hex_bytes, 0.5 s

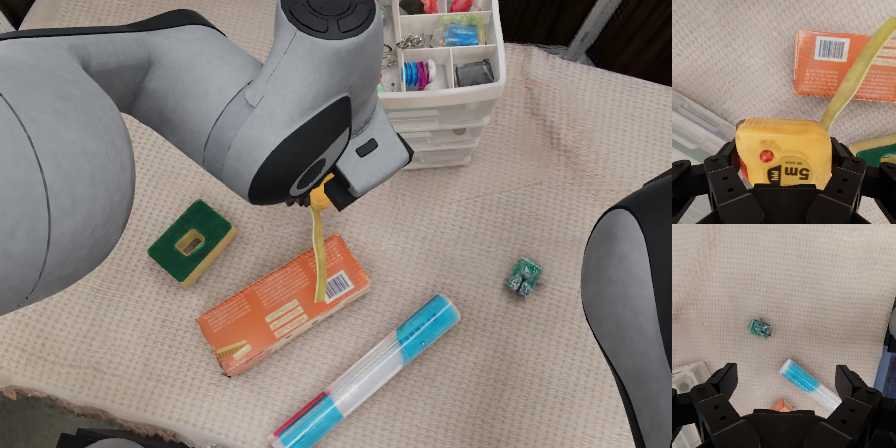R 269 544 140, -1 100 0, -21 0 -98, 85. L -8 688 301, -1 100 2, -80 0 -60, 70. Camera 843, 0 94 33, 100 0 0

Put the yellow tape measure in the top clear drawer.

65E6D48BB85A8D946F1817419127137FB7FC35EA6B
